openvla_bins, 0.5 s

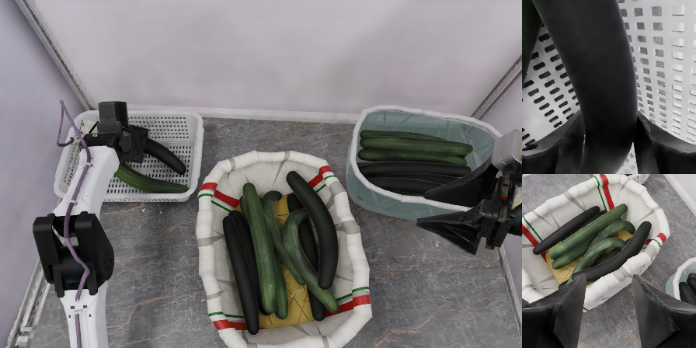R 242 48 517, -85 -21 47, 44 -77 46, 45. L -329 -81 1000, -20 -11 97, 23 -97 -7, 42. Camera 888, 1 -49 -87

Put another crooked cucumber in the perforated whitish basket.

128 128 128 128 128 128 131 128 132 135 128 128 128 163
